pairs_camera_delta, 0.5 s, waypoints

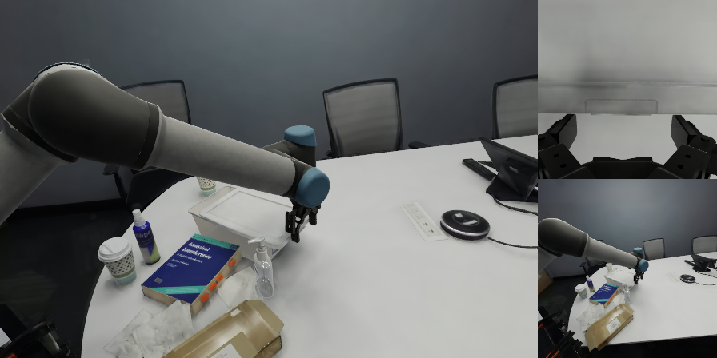R 102 147 899, 9 88 46, 61 -42 68, 85. Camera 670, -9 -88 -46

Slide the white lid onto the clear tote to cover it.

position x=-20 y=-7 z=+17 rotation rx=-0.6 ry=+0.3 rz=+0.4
